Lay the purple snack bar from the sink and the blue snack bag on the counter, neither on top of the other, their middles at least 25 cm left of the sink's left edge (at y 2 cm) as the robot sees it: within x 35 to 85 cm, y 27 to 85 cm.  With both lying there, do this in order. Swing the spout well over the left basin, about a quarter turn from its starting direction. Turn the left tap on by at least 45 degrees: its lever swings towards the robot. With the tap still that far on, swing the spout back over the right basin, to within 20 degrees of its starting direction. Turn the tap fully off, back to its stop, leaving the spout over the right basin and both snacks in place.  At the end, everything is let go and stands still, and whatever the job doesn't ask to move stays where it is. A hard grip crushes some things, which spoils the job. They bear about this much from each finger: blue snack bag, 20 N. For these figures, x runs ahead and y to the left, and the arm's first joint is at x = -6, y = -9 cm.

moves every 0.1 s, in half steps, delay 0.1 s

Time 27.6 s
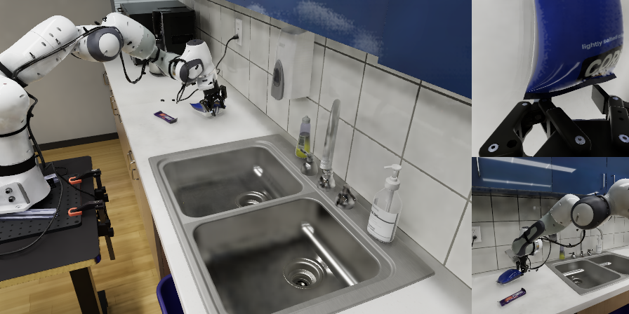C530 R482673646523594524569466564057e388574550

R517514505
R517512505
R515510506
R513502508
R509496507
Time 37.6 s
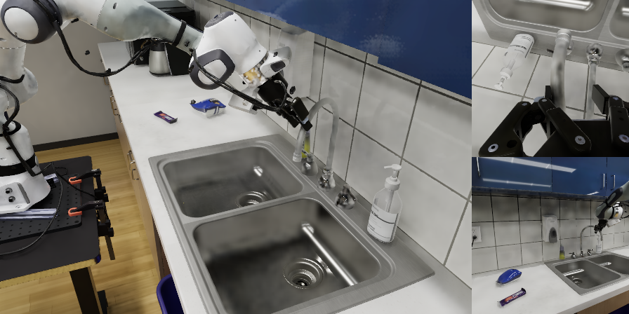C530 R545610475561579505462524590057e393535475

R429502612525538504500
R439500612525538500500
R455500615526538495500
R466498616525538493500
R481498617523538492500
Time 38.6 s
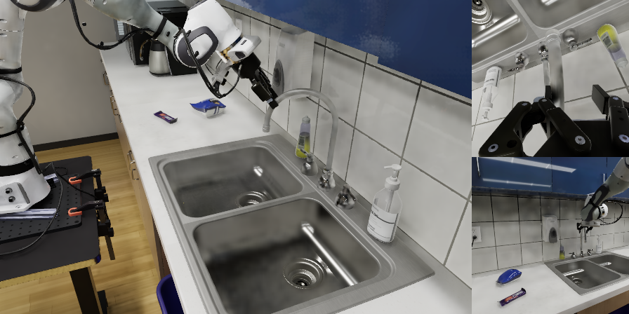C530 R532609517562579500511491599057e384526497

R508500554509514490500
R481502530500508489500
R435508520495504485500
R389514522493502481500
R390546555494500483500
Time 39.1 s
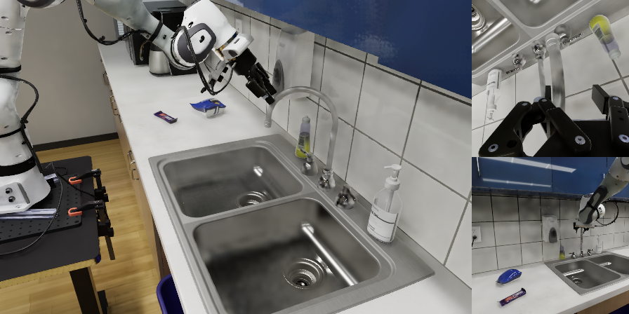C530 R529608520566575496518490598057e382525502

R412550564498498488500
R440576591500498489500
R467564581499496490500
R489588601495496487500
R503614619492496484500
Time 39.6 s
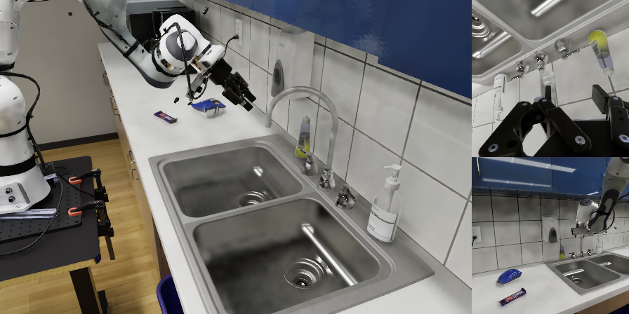C530 R515617528572569491521491597057e374524511

R535640625489496481500
R567656625485496476500
R613654592483494474500
R644654560481492475500
R662648528481490477500
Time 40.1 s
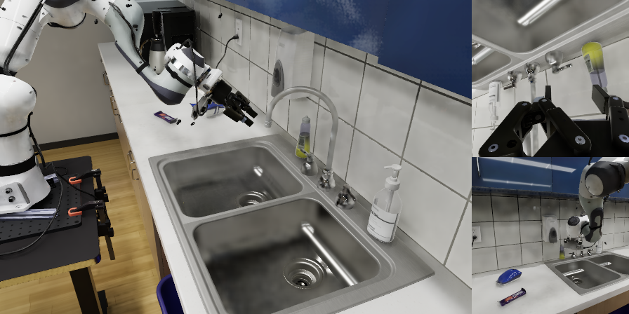C530 R522639541579559482527494596057e381547538

R666646508483488481500
R650636505487486486500
R632626509490484491500
R598606521494484494500
R573588532497486497500
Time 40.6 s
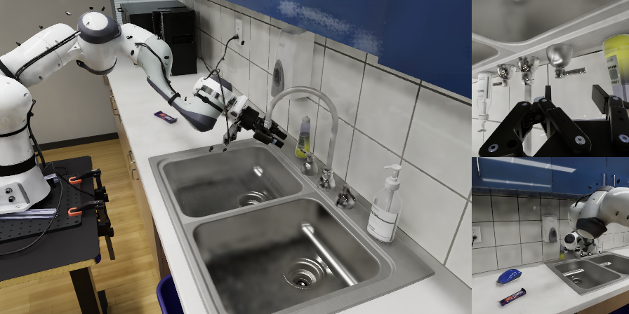C530 R548655533585547476527499596057e396575543

R542568541497488499500
R521556543499490503500
R508548542499490503500
R501548540499490504500
R499548534499490504500
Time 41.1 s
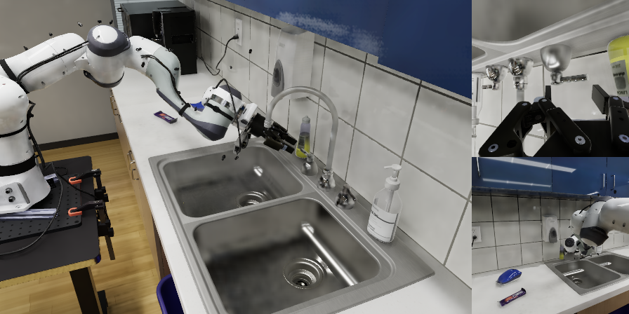C530 R553658535586545477526499597057e402582539

R498550530499492504500
R497546527499492504500
R498532518499494504500
R501514510
R501500504
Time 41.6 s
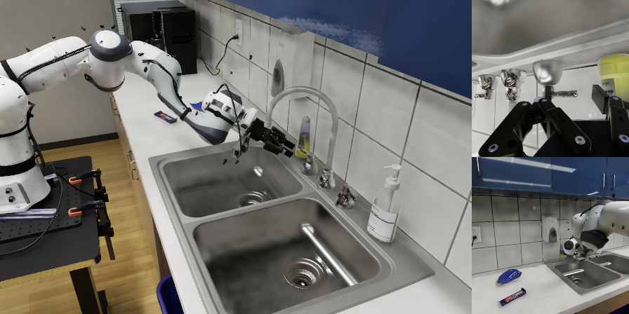C530 R553665538586547480523500597057e402585538

R502494499
R498494501
R496496499
R494498500
R494498500
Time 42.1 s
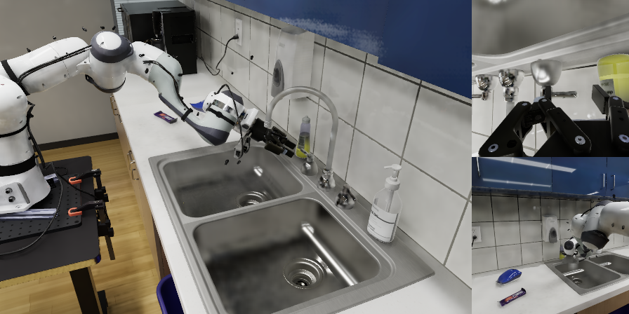C530 R554664538586547480522500598057e403586538

R494498500
R494498500
R494498500
R496498499
R495498498
R495500498
R495502498
R496502499
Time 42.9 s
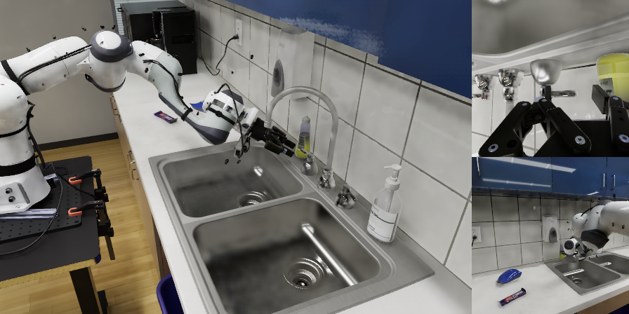C530 R553664538586547481522500598057e403585538

hold
hold
hold
hold
hold
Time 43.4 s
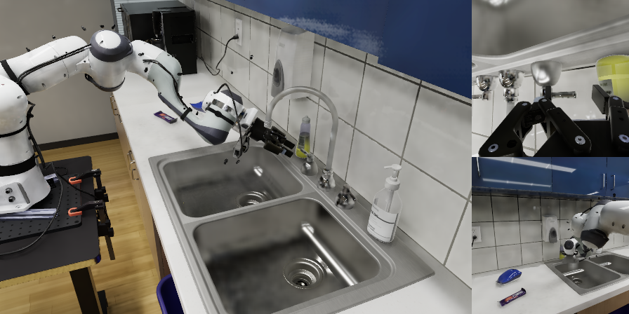C530 R553664539586547481522500598057e403585538

hold
R515500495
R530500489
R544502487
R558500484
R561500485
R559500486
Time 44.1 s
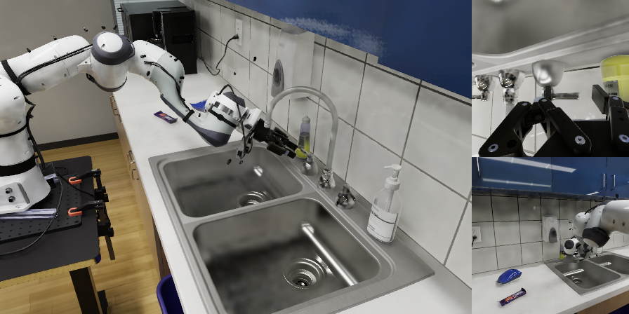C530 R557665537585548480522501598057e406585533

R544500493
R531502498
R515504488501504496500
R502508476501508496500
R487508469500516494500
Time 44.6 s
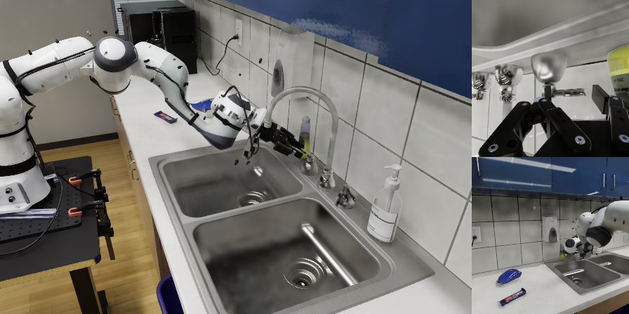C530 R560664535585548481521501598057e408586529

R474508462499522492500
R471508459499526492500
R470506449497532492500
R476506436497528492500
R483504426499524492500
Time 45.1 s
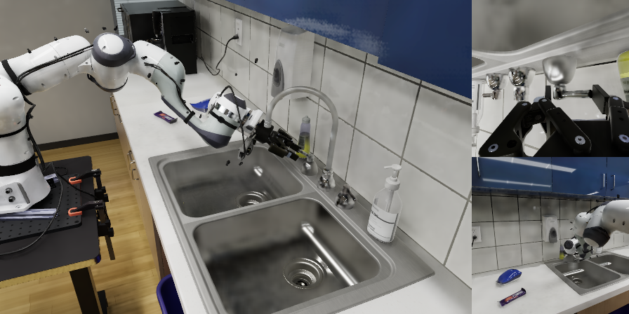C530 R556664532584546472531501595057e406585534

R489502419499518492500
R493498420499514492500
R499498441499510492500
R501500468500506494500
R504502486500504494500
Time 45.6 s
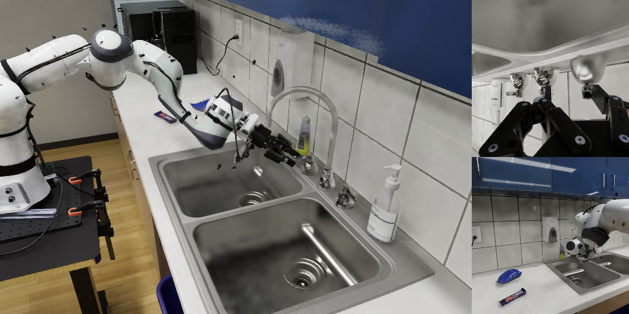C530 R554664521582545465538501592057e404584536

R506502494500502494500
R481504507501500497500
R458504519503498501500
R419494541505494507500
R387480558504490511500
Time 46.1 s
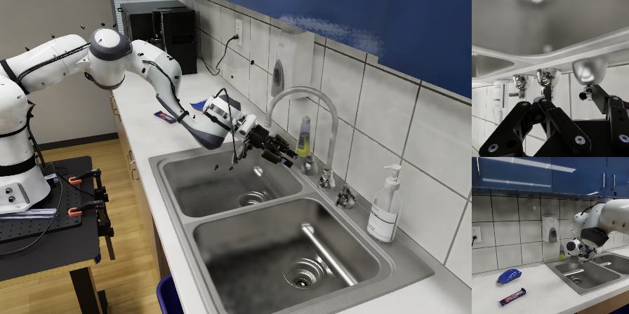C530 R549665523582546467537501593057e400581540

R364448566508490516500
R350420569509490520500
R346396562510490524500
R344384556512490528500
R368360527515488531500
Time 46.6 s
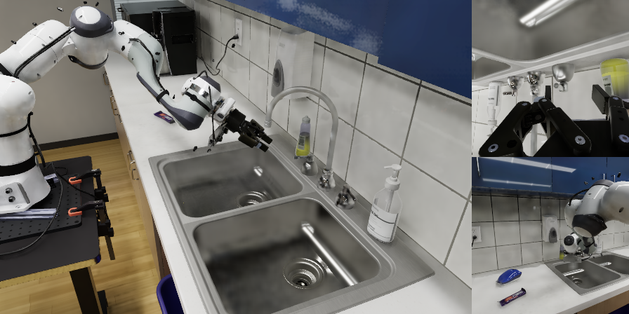C530 R526654538580555476528502596057e386563546

R392342501517486532500
R443326458521486531500
R488306436526486525500
R511326441522490514500
R524332424514488510500
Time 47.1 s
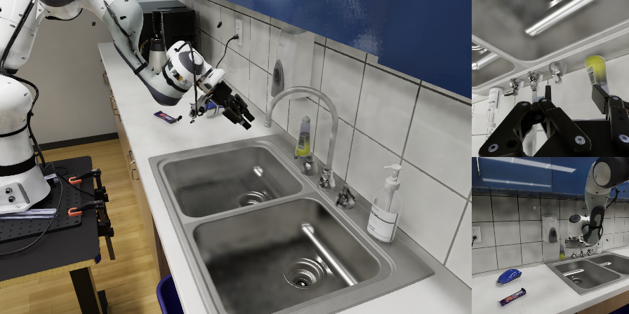C530 R517629535571570489520495598057e379533524

R511400441508494510500
R519416438509496514500
R516446450506498511500
R524440441506498511500
R531430430506500511500
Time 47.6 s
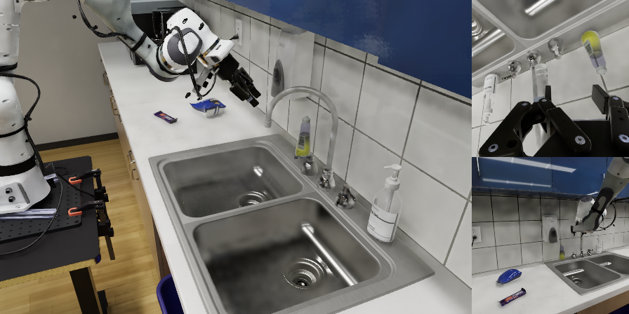C530 R520612527568573498514490598057e376522504

R530436434506500511500
R529444443505502507500
R520468459502502506500
R514488472502504506500
R512498479502504506500
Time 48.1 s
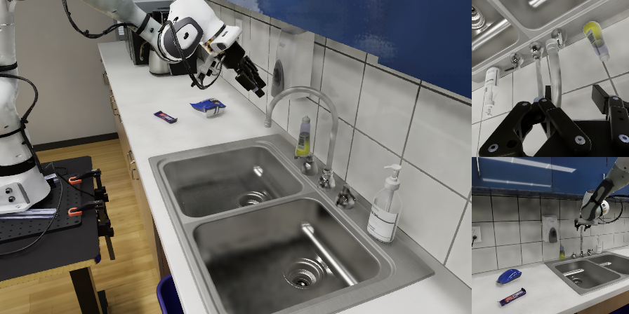C530 R523602521566575501512488599057e375521498

R512500479502506506500
R513500476501506504500
R514498474501506504500
R515498476501506502500
R512500485
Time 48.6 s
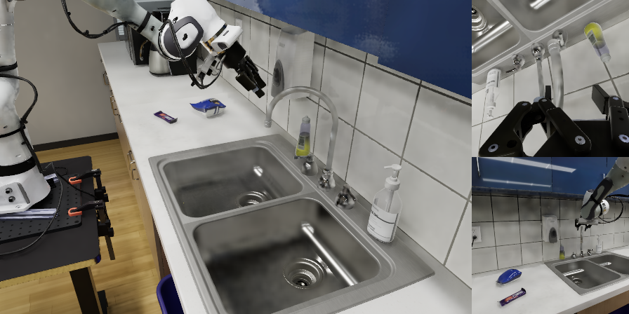C530 R523602519565576500514488598057e375521498

R509502495
R507506502
R506506504
R503504503
hold
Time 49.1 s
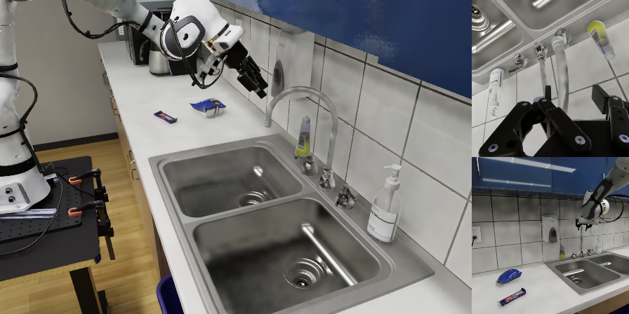C530 R524602518564577500514488598057e376521498

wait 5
R514510497
R528520495500498500500
R545530491
R559538486
R557536487497494499500
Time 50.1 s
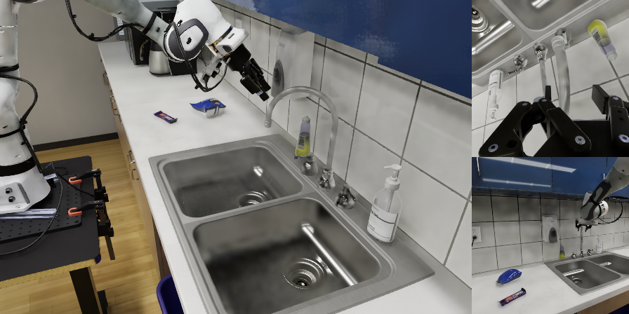C530 R528606517564577500515488598057e379523498

R552530490497494499500
R539518495497494497500
R527506497499494496500
R514502478499494496500
R506500456499494496500
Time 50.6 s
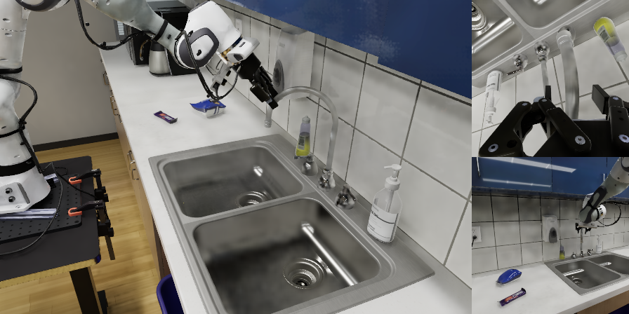C530 R533610516563578500515489598057e385527498

R498498427491484499500
R491500408484476501500
R492498397479468501500
R489496389475464502500
R495494389475462502500
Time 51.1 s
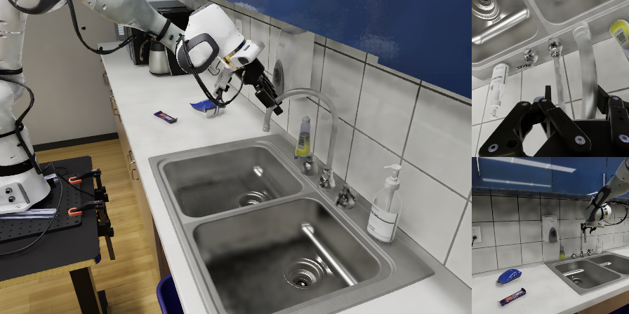C530 R535610500562578501502497600057e386527491

R500492392474460505500
R513492396474460505500
R527492402475458507500
R546496406473460503500
R561498409475460500500
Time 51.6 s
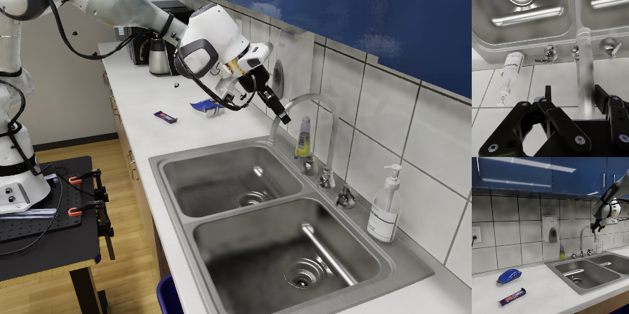C530 R537608480560580502479513597057e387529481

R576500414477462493500
R584500420479462488500
R595500427480464486500
R601500431480466486500
R609500441482468485500
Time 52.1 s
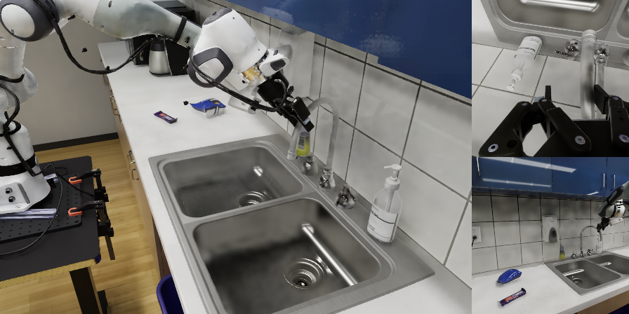C530 R548607466563578504462527588057e394537474

R613498448481468483500
R603498460484472484500
R590498467487478486500
R538500470492486490500
R491500469498494494500
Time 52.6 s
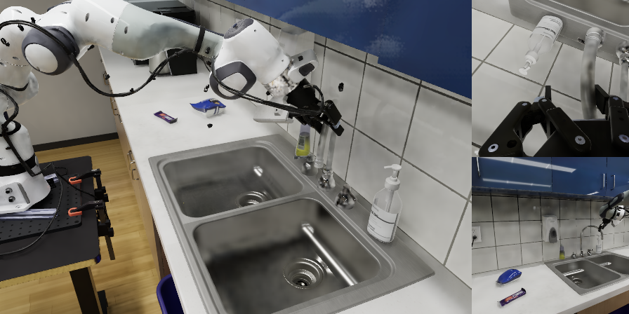C530 R565607458569572508451538579057e403550467

R429502461504502499500
R384500453507506502500
R352528482510512505500
R333556520513516508500
R354590578513516508500
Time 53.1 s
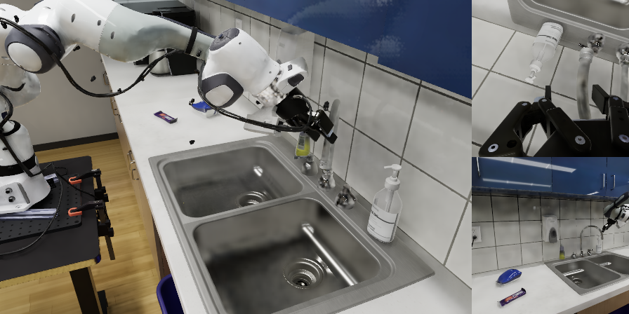C530 R553610452570571511456530585057e398545463

R378612619513516508500
R411622635513516508500
R435622637513518508500
R468618628513520506460
R498614621513520506460
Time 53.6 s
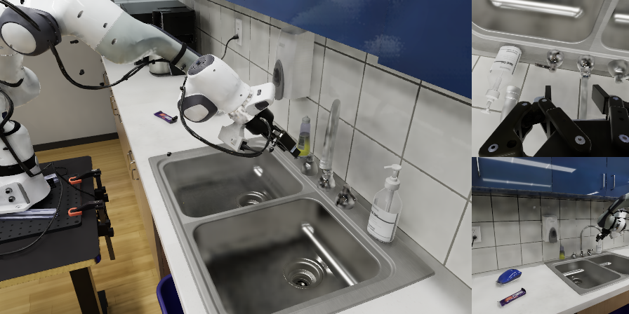C530 R540633478566574514462517591055e397541470

R530612617514520504460
R554612613513520502460
R575610605515520499465
R587608603514520497475
R584596589512516498484
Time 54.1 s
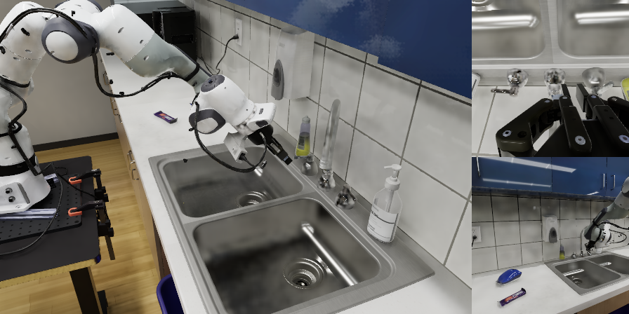C530 R545655503563576515472504596007e408552485

R579584576509514497493
R564558550505512496500
R553540530503508497500
R538520512
R525506500
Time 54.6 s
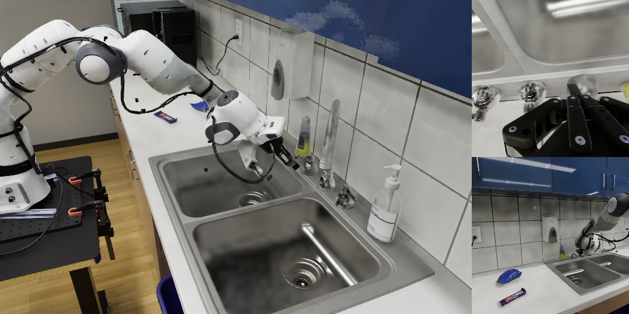C530 R554667516565575515478499598001e415568495

R516500492
R510500492
R504502494
R502504495
R501504497
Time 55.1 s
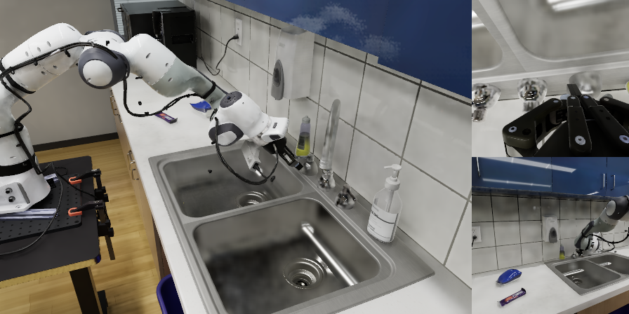C530 R556667515565574515479499598001e416570496

hold
hold
hold
hold
hold
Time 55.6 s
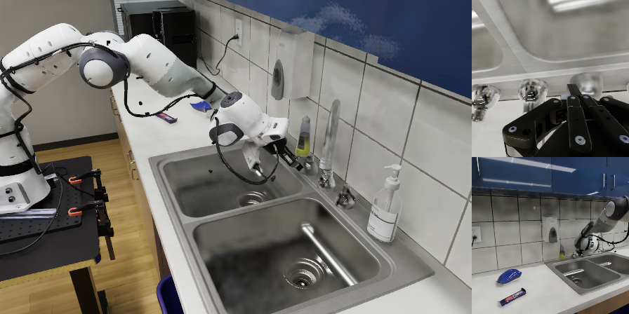C530 R556667515565574514479500598001e416571497

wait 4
R496502514
R495506529
R492506543
R490506550
R492504551
R497502547
R505500545
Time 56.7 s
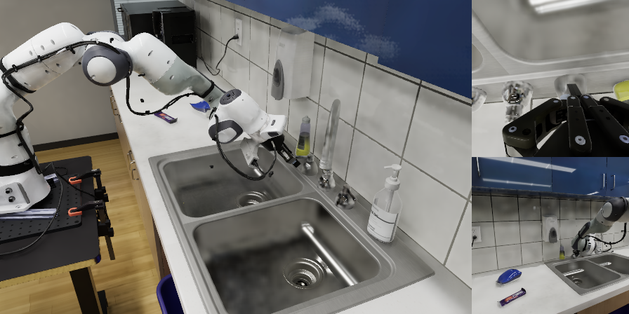C530 R554668524565575515479499598001e415571502

R512500547
R522500545
R528500545
R539502539
R546502535
